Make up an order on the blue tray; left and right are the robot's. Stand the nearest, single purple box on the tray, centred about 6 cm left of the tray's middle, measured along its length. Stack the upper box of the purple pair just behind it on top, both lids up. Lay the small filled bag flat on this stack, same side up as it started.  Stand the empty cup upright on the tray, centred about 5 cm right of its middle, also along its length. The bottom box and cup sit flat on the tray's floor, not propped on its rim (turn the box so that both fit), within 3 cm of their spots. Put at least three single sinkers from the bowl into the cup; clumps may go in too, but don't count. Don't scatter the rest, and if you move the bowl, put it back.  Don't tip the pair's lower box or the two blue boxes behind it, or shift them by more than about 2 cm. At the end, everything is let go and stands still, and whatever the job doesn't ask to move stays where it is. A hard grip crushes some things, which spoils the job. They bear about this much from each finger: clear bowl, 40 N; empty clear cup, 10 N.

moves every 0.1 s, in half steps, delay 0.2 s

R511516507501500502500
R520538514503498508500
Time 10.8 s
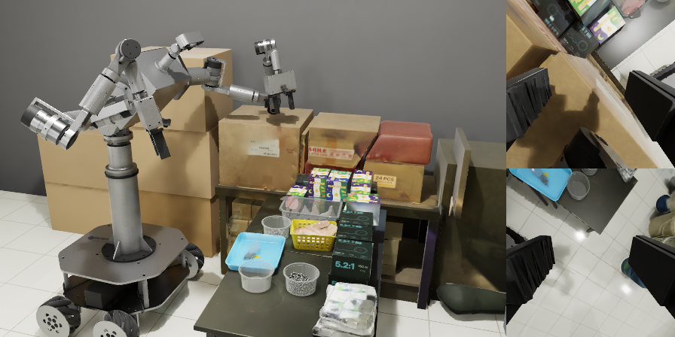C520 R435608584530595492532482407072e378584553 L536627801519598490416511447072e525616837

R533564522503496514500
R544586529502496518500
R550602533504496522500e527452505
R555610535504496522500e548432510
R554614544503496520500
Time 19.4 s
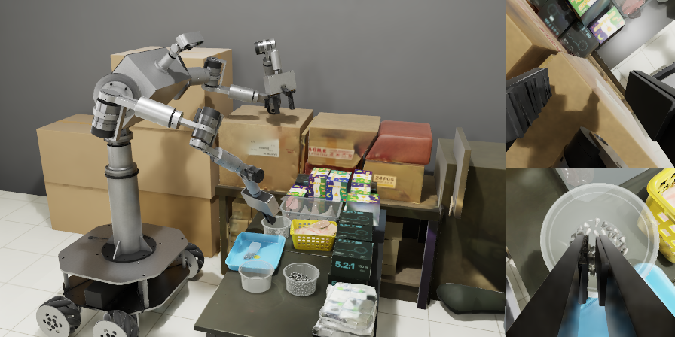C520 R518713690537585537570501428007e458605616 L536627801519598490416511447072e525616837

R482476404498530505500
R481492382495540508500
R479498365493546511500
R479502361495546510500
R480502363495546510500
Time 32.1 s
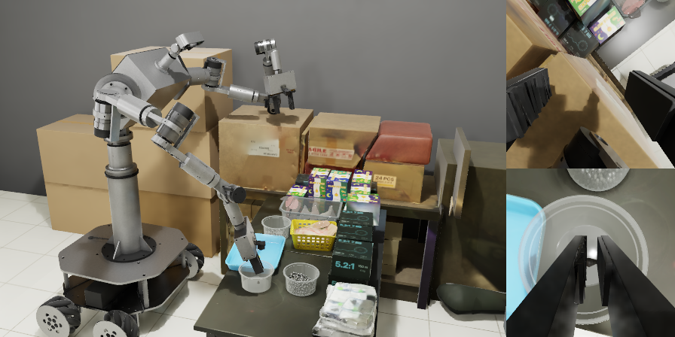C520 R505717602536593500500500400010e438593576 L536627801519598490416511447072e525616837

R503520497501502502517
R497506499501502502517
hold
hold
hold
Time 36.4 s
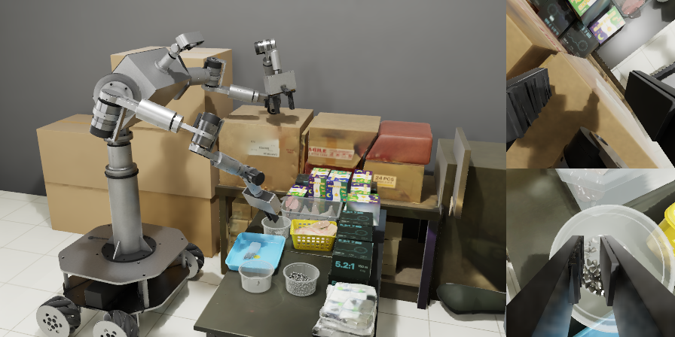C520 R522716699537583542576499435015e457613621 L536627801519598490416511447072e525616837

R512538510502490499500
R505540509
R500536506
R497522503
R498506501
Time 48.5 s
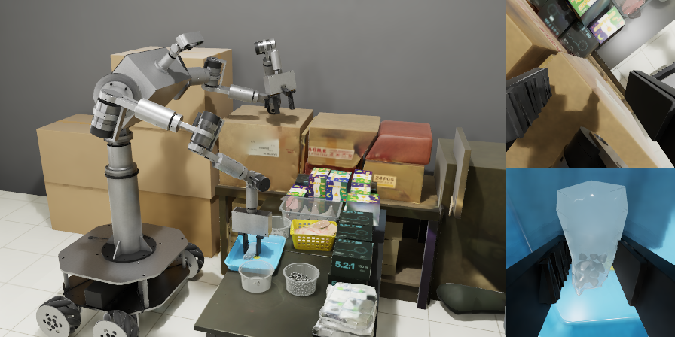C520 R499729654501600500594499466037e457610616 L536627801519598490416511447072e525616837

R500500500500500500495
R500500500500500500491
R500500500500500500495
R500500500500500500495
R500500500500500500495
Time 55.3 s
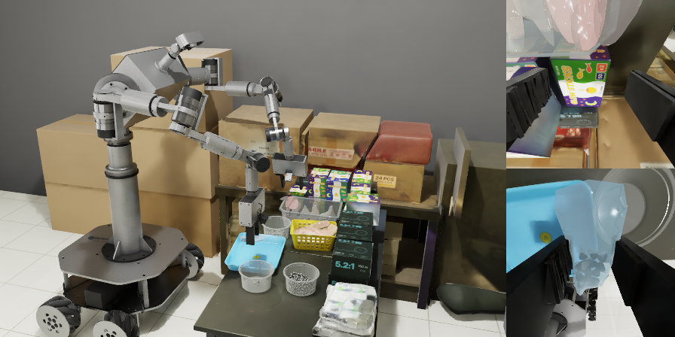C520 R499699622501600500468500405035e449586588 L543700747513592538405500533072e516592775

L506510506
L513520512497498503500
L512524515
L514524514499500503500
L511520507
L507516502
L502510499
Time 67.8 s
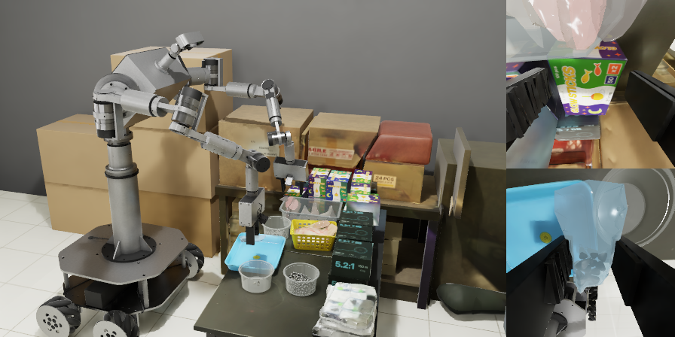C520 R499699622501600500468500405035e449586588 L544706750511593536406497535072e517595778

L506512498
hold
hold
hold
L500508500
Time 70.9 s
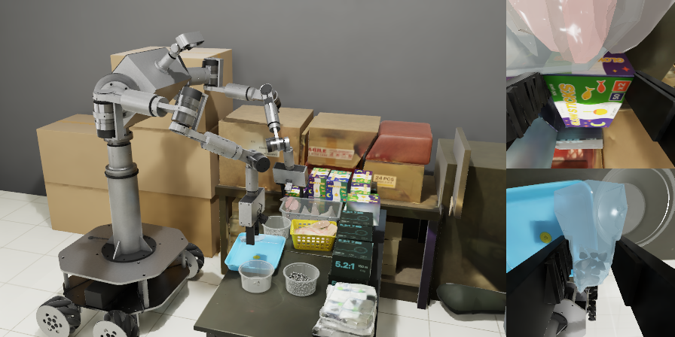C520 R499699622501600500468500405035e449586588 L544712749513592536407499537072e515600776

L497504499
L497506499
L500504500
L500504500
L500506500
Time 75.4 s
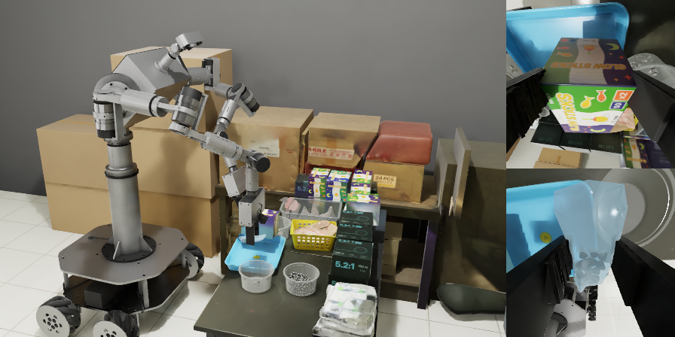C520 R499699622501600500468500405035e449586588 L495697672532592478532511594070e486594750

L497506499
hold
hold
hold
hold
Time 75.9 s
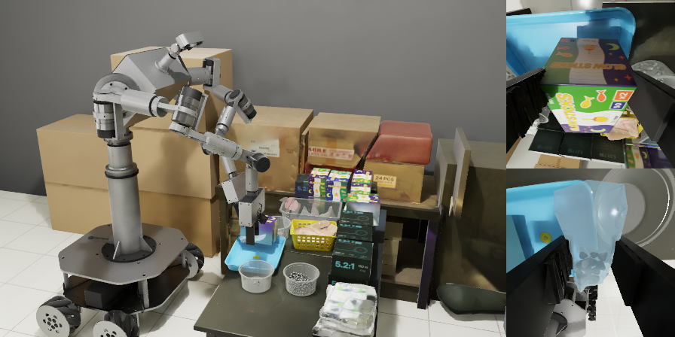C520 R499699622501600500468500405035e449586590 L494703671532592478532511594070e483602749

R506500521498502501500 L502514499
R511502543496502501500 L504530499500502500490
R518504574494500502500 L503536501
R525508597492500503500 L503536501500502500490
R528510613492500503500 L503530501
R530510619492500503500 L503526501
R526512608494500502500 L500520500
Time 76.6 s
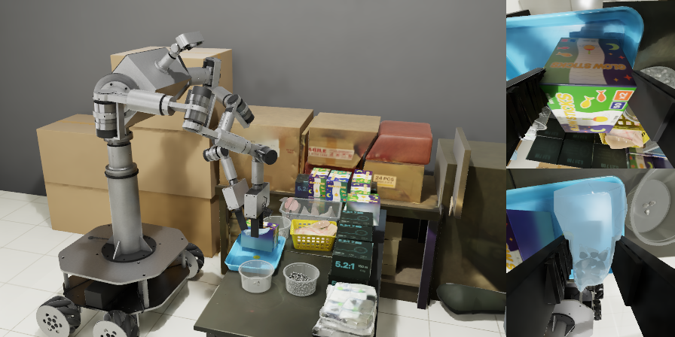C520 R504700639499600495466495406035e457589605 L495710670531592477533512594070e481607750

R521514592494500502500 L498516501e496522506
R515522565 L500508500e502518506
R509530548 L497504503
R504528524
R499522509
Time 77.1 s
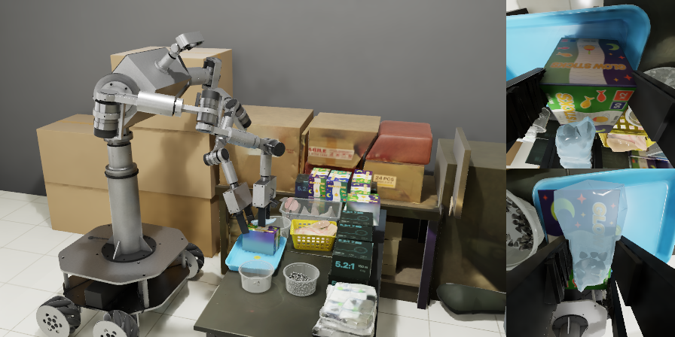C520 R510704663497599490466490407035e462597631 L496713669532592477534511593070e479611750

R499510503
hold
hold
hold
R500506500 L500502500500500500514
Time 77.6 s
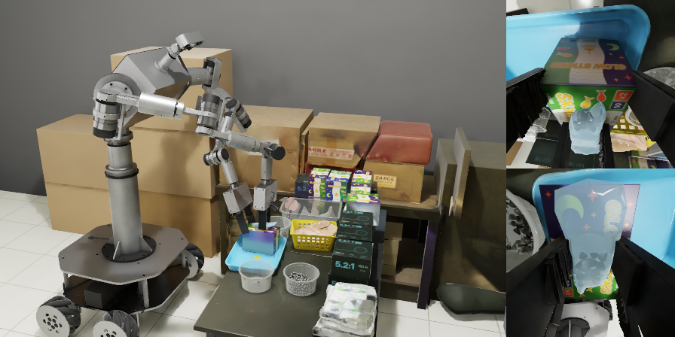C520 R510708665497599490465490407035e461601635 L496713669532592477534512593070e479611750

R500512500
R500508500
hold
L500494500
L500488500
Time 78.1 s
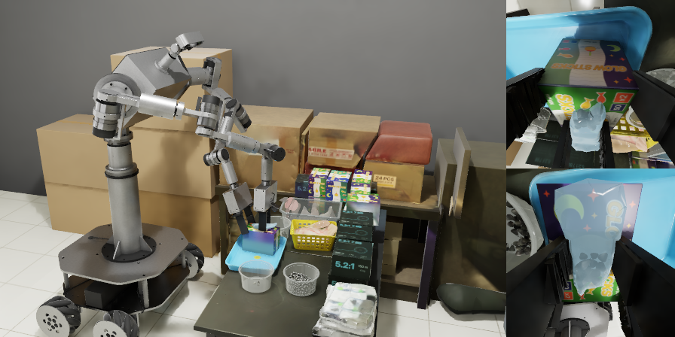C520 R510709665497599490465489407035e461602636 L496713669532592477534512593073e480611750

L500488500
L501488502
L503486501
L502486499
L502486499e511500507
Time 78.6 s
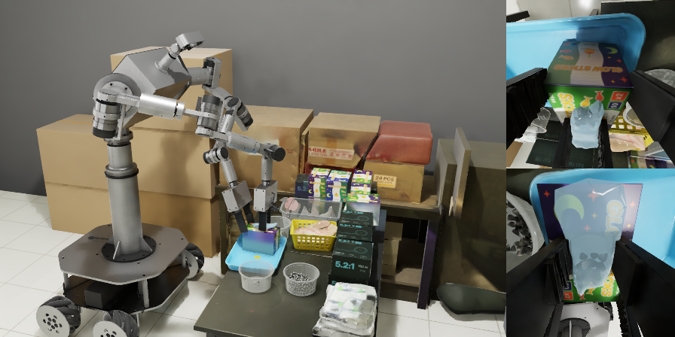C520 R510709665497599490465490407035e461602636 L495712670531592477534511593073e481610751

L502486499e511502507
L500488500
L502488499
L504476501
L503462503
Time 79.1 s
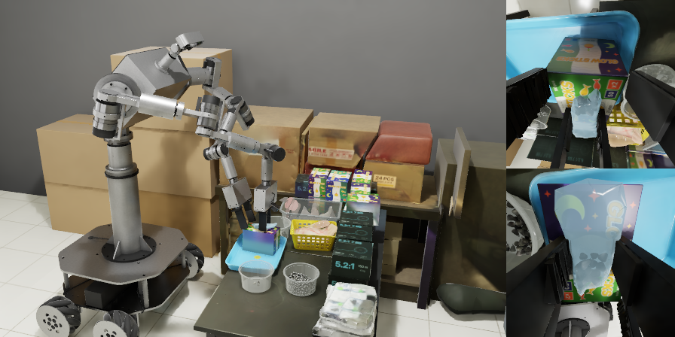C520 R511709665497599490465490407035e461602636 L495708671532592477534511593073e484608752

L497456510499494503500
L492454518499490504500
R500480500 L513458548501476508500
R499458498 L536464576500460513500
R493442469501500497500 L550462591500454517500
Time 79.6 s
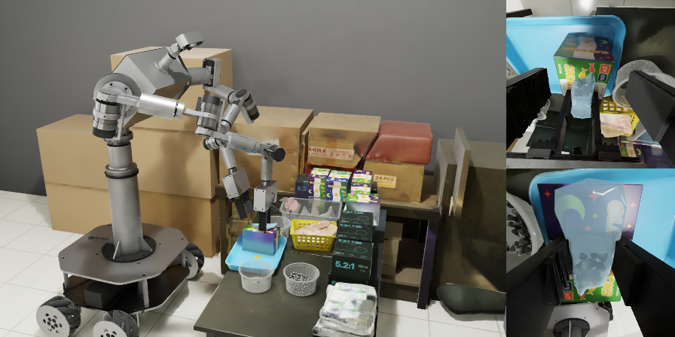C520 R510708665497599490466490407035e461601634 L494698675530593480526512596073e491600754

R485434435505500496500 L550460597500450519500
R482434409506500498500 L551460601500448519500
R478438397506500498500 L551462601499450520500e576482587
R477438396508500497500 L552464598498452518500
R475438396508500497500 L552466598500452517500
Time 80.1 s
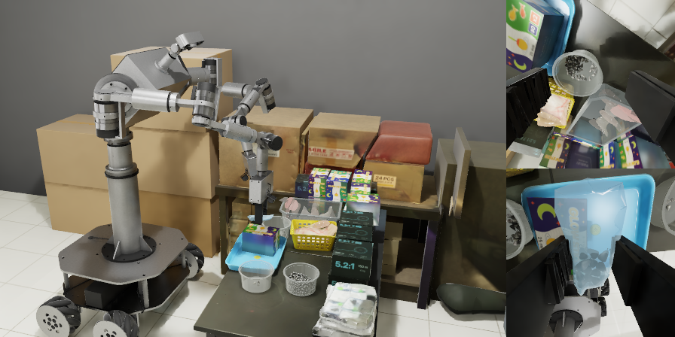C520 R506693651498600493466493406035e459587614 L506689702520598493478511597073e512592771

R478444404505500496500 L555470595499454515500
R481448413505502496500 L556474590497458516500
R486462439 L558478590497462514500
R491476458 L562482588496462512500
R495490481 L573486595494462513500
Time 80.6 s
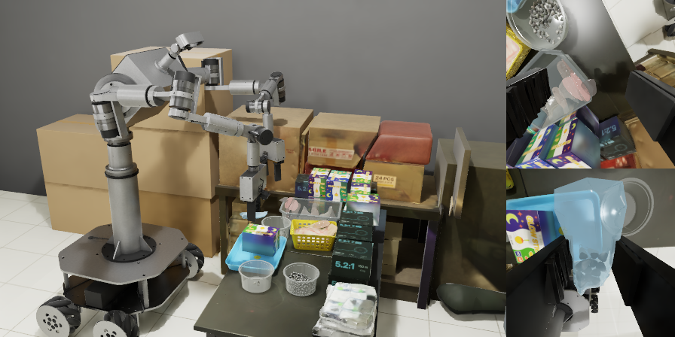C520 R500679627501600499467499406035e448575589 L519681726507600498440506580073e526589795

R501496496 L584488604492462513500
L590496603491466512500
L593504598491470510500
L594508596490474508500
L595510593489476506500
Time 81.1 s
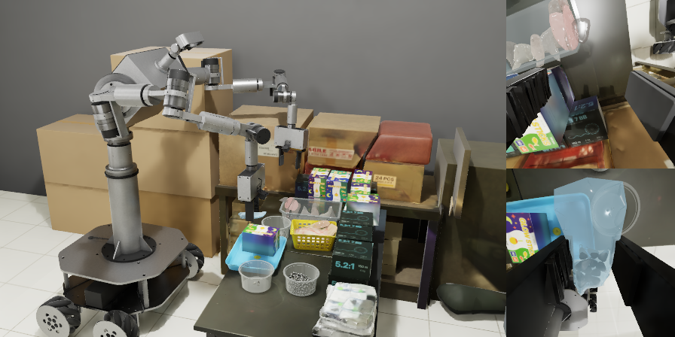C520 R499676621501600499466499406035e445574585 L542678755496600492415501552073e530591828

L586510584491478503500
L575508573492480503500
L553506551495486504500
L536504534497490503500
L518502515
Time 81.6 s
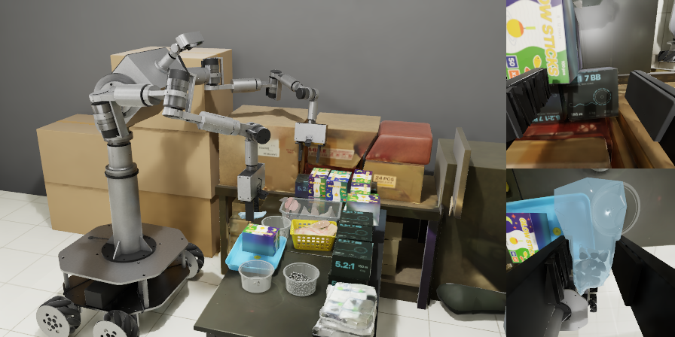C520 R499676621501600499466499406035e445574585 L564680777494598482406500534073e526594845

L503500503
hold
hold
hold
hold
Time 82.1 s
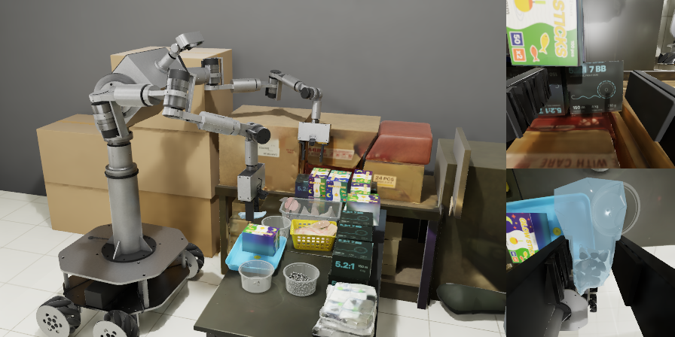C520 R499676621501600499466499406035e445574585 L568680780493598481405500531073e526594846

L496516501
L491532503
L488542507
L489544506
L492532501
L493518498
L490508495
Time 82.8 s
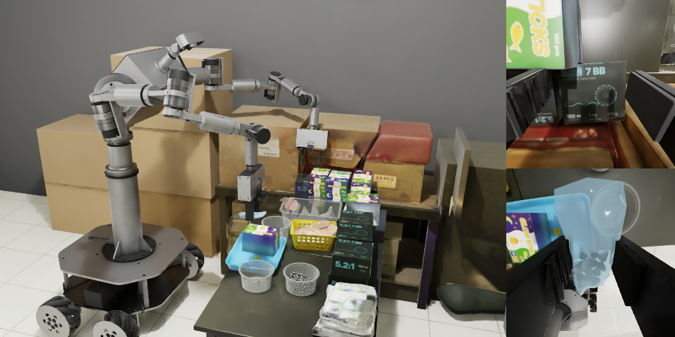C520 R499676621501600499466499406035e445574585 L566689780494598480405500531073e526596847

L487502492
L488500491
L488500491
L494484496
L503468501
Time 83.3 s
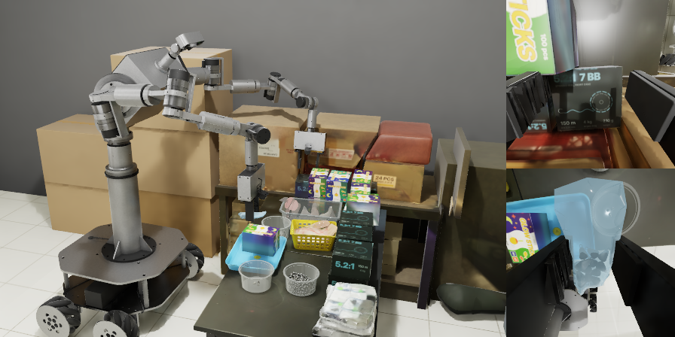C520 R499676621501600499466499406035e445574585 L562690778493598481405500531073e526597847

L512462498498498501500
L517462494496498501500
L530480476492496501500
L540498462488494502500
L540502462487496505500
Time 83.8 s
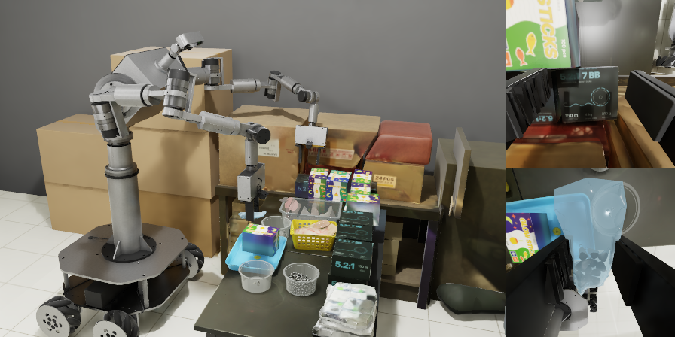C520 R499676621501600499466499406035e445574585 L565683777493597479404499530073e526595846

L540504462489496504500
L531504468491496503500
L521502475492496503500
L513502489
L503500497
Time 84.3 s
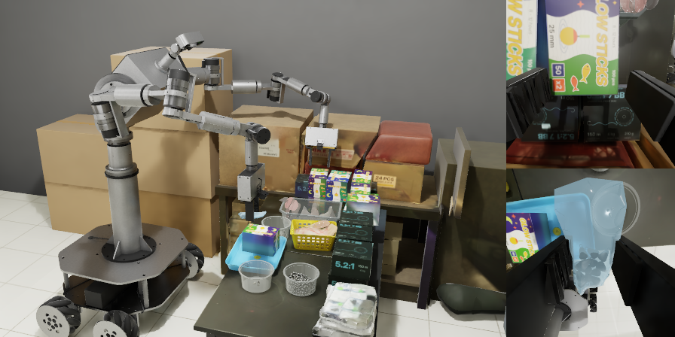C520 R499676621501600499466499406035e445574585 L575683767491594468403499526073e528596837

hold
hold
L492494501502498499500
L485488501504496501500
L496500499
L508514497
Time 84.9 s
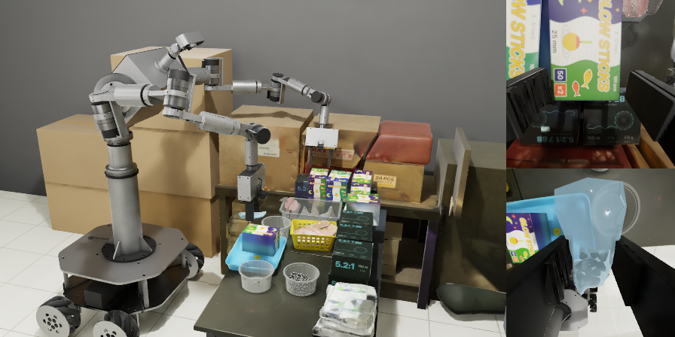C520 R499676621501600499466499406035e445574585 L574683766491594468403499524073e529596835

L504512499
hold
hold
hold
L502508499
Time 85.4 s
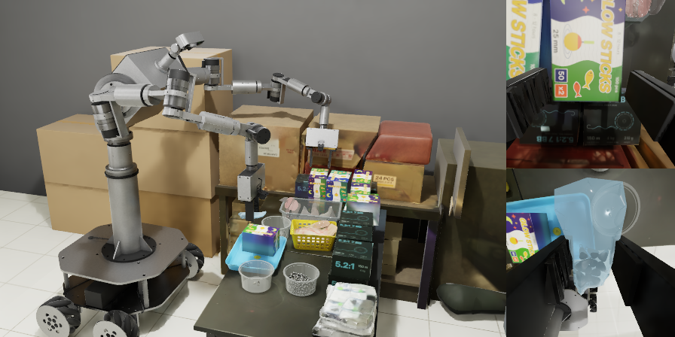C520 R499676621501600499466499406035e445574585 L575684766491595469403499523073e529596835

L502516499
L500512500
hold
hold
hold
L500504500
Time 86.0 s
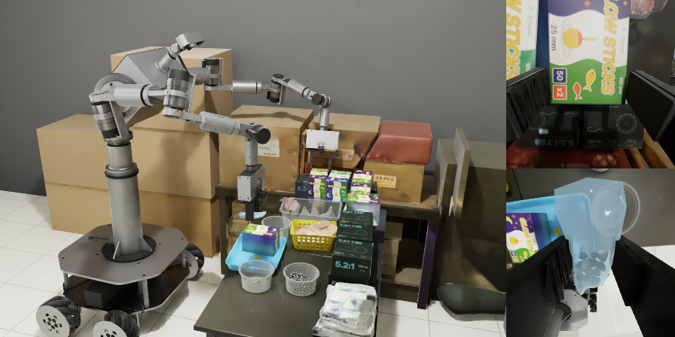C520 R499676621501600499466499406035e445574585 L575686766491595469403499523073e529597834

L500508500
L500508500
L498508501
L498510501
L500510500
L500510500
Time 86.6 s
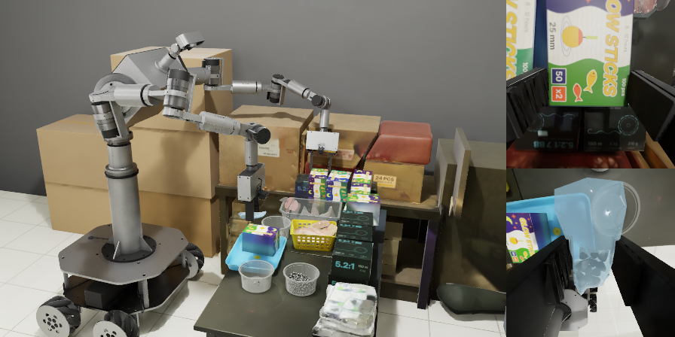C520 R499676621501600499466499406035e445574585 L575687766491594468403499523073e529598833

L498510501
L498510501
L500508500
L500508500
L498510501
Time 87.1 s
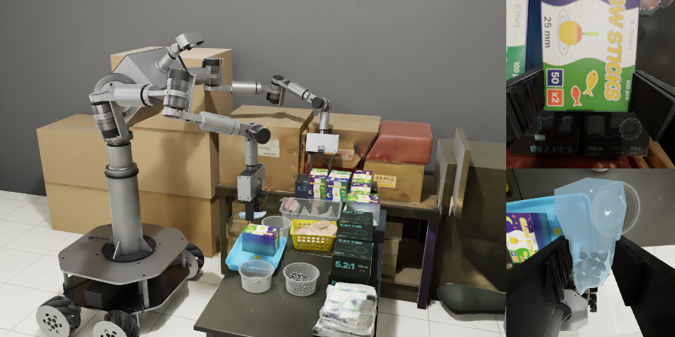C520 R499676621501600499466499406035e445574585 L575690766491594468403499523073e529599833

L498506501
hold
hold
hold
L500502500500500500488
L500500500500500500488
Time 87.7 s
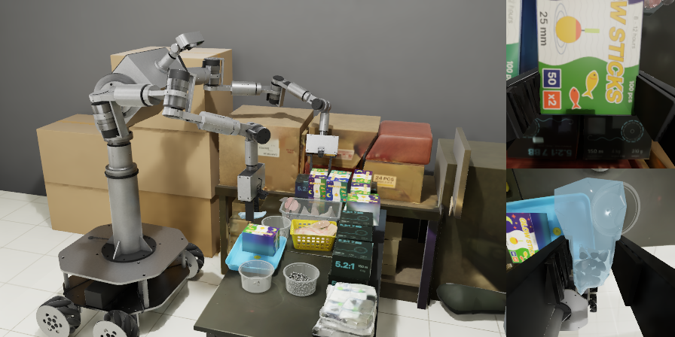C520 R499676621501600499466499406035e445574585 L575691766491594468403499523073e529599832

L501500502500500500491
L500500500500500500491
L500500500500500500491
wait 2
L494486500
L488470502
L473472489500498500490
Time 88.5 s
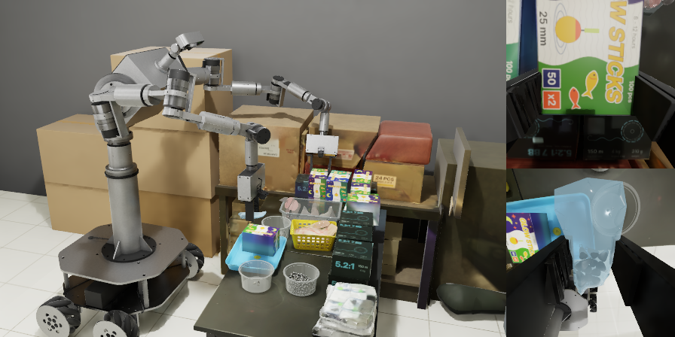C520 R499676621501600499466499406035e445574585 L575691766491594468403499523070e529599833

L459476474499494498490
L433480456498490501490
L415482441500486500490
L406484428499482498490
L406484421499478498490
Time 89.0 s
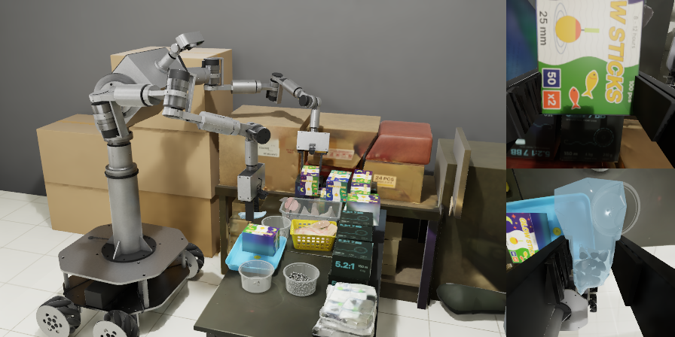C520 R499676621501600499466499406035e445574585 L564686761492595469402498518070e528596839

L415488418500474500490
L425490415500472500490
L429494411499468498490
L431496404499464498490
L432498399499460498490
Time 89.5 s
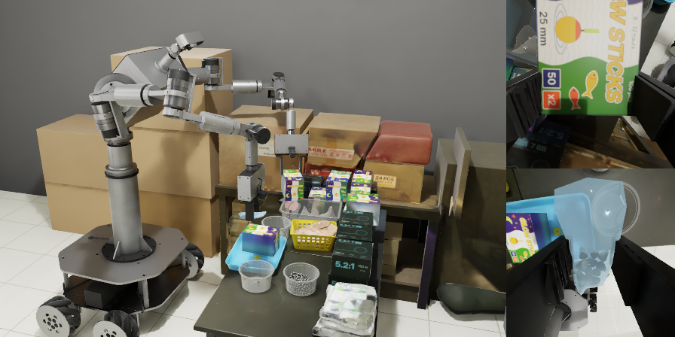C520 R499676621501600499466499406035e445574585 L541683740500595469400498492070e529595832

L432498393499456498490
L431500391500456500490
L431500391499456498490
L429498392499456498490
L428498390499456498490
